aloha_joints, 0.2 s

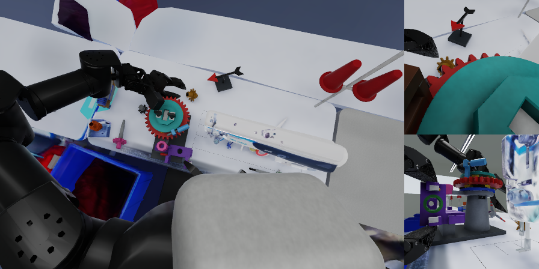R joints 20 -26 49 -100 -83 5 27, 182 134 94, 48 88 1, 2 0 -100, 77. L joints -70 66 -101 -86 -6 -25 -24, 464 229 81, 26 -57 -78, -68 46 -57, 37. Camera 149 58 863, 20 5 -98, 24 -97 0
[-1.228, 1.148, -1.760, -1.498, -0.109, -0.428, -0.425, 0.40, 0.355, -0.450, 0.854, -1.754, -1.446, 0.089, 0.469, 0.83]

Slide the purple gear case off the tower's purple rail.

[-1.243, 1.132, -1.763, -1.451, -0.276, -0.529, -0.335, 0.41, 0.355, -0.450, 0.854, -1.754, -1.446, 0.089, 0.469, 0.68]
